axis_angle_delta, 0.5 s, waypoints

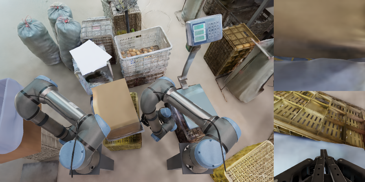R 346 -8 345, 1 65 -76, -91 -31 -28, 1. L 246 305 343, -20 -71 -67, -81 -27 53, 2. Camera -81 3 1733, 47 1 -88, -1 -100 -2

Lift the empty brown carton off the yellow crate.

right position: 0.0 0.0 0.0; rotation: 0.38 -0.12 0.92 0.1; gripper: 0.1
left position: 0.0 -0.2 -0.2; rotation: 0.66 0.19 0.72 0.8; gripper: 0.1
